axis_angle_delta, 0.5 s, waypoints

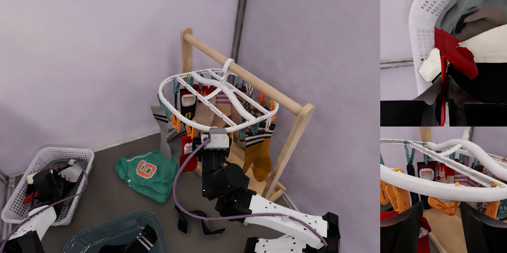R 298 -243 450, 91 -37 20, -38 -93 0, 50. L 570 330 124, 89 2 -45, -39 -47 -79, 5. Camera -121 -16 1013, 62 -24 -74, -38 -93 -1

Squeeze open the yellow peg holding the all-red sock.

right position: 0.0 0.0 0.0; rotation: -0.79 0.48 0.38 0.4; gripper: 5.0
left position: -0.2 -0.1 -0.6; rotation: -0.82 0.49 -0.30 1.1; gripper: 2.4
